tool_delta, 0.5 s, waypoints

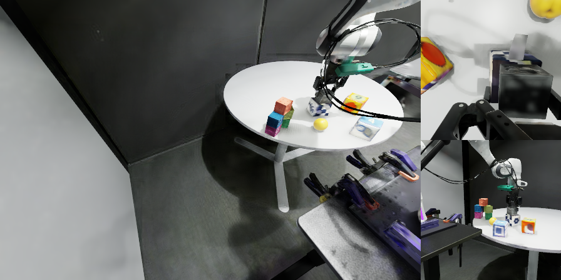R 544 490 765, 0 100 0, -100 0 -8, 75. Camera 598, -5 71 70, 100 7 0

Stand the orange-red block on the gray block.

R513531423500500490514
